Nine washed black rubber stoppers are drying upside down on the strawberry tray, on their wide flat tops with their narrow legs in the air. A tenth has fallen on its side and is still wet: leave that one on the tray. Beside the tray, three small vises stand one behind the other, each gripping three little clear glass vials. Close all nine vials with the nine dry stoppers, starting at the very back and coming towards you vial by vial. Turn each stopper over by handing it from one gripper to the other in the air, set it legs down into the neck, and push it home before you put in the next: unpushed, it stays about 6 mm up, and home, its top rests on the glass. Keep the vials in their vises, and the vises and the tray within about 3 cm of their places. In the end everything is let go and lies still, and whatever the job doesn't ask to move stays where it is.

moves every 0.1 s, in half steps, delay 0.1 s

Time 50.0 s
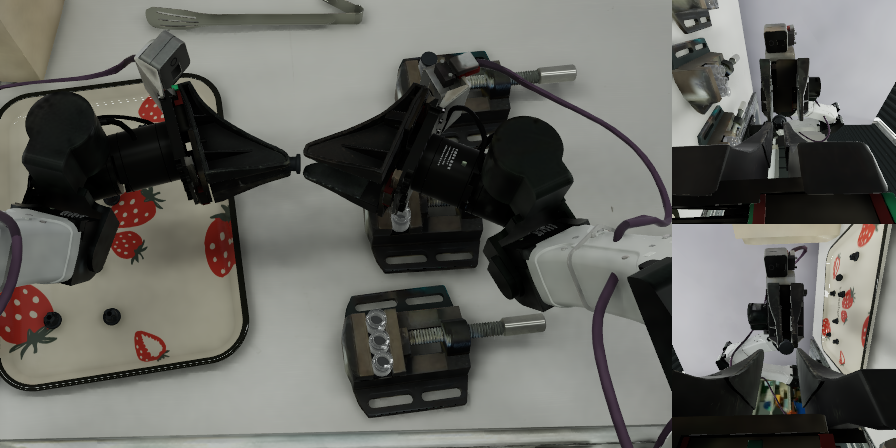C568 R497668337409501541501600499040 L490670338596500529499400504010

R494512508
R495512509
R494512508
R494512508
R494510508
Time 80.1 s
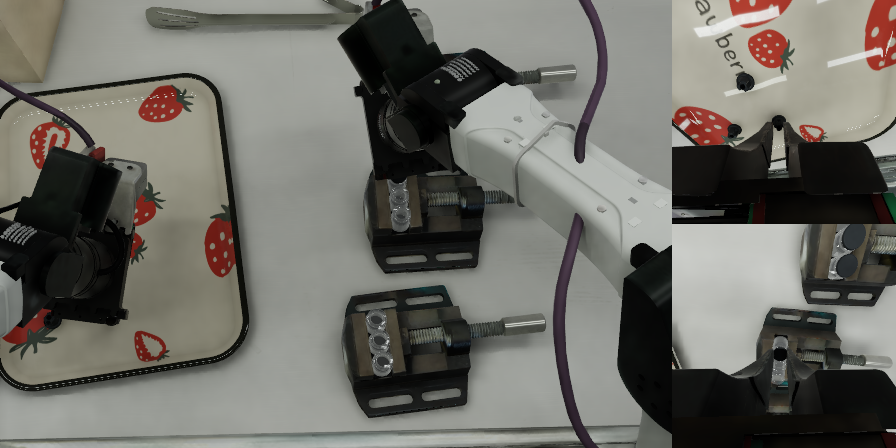C568 R520694348493590542598499518016 L444706312504596528599499488010

L500498500502500501491
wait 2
R501502498500500503517 L502488504507500498491
R501502498500500503517 L504476508512500497491
R500486500503500505516 L505458514521500493491
R499466502508500506500 L508444519526500493491
R496456502506500518509 L508442519519500482491
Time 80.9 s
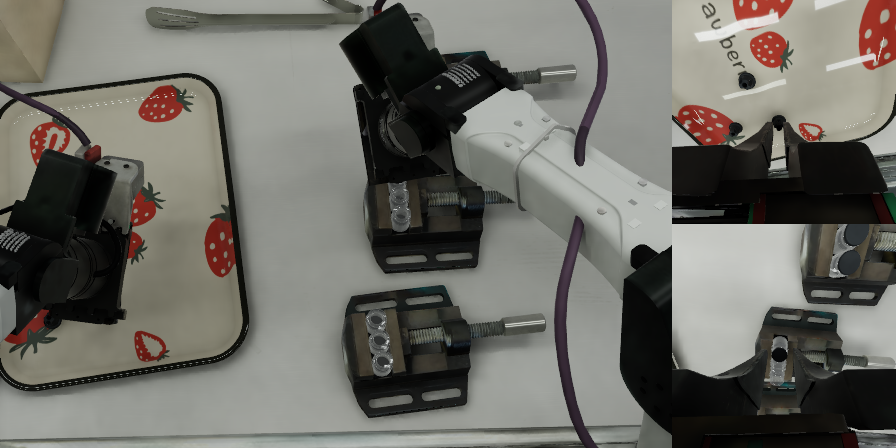C568 R520695347493590542598499518032 L444704312506594533599498488010

R493450505505502529508 L509450512510500475491
R492448501501502541506 L517450511500500462491
R489450501498504552500 L528438517497502452491
R482450496496504558500 L547422527498504445491
R472448493495504562500 L563414537500506439491
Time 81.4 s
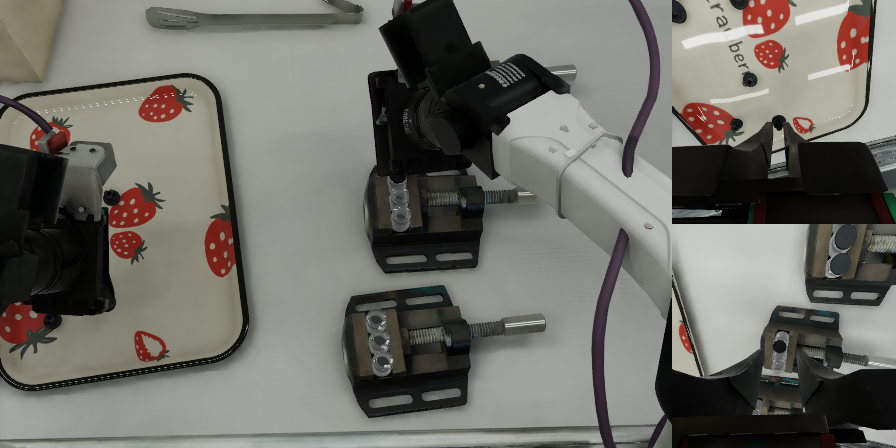C568 R521689347479588543597515517040 L444697314519591536598482492010

R463444492493502563500 L573420537498508438491
R459440491495502565500 L575430534494508437491
R459440488494502566500 L578434533492506435491
R457440487494502566500 L580430537492502435491
R456438488495502568500 L582428541493500434491
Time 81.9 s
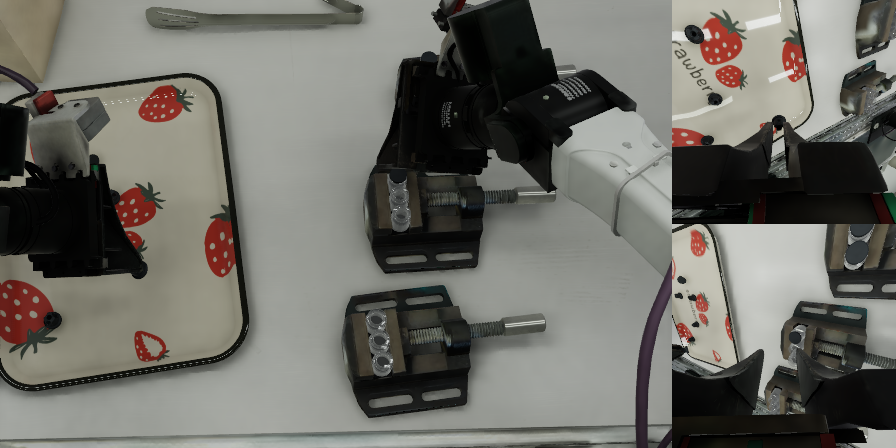C568 R519684345453578541588546512040 L453688319548582533587452491010

R453436489495502568500 L583426550497500432491
R450436489495502568500 L582424554499500430491
R452432490497502569500 L581422556500500432491
R451432492497502569500 L582420557500500432491
R452430493497502569500 L582420557501500430491
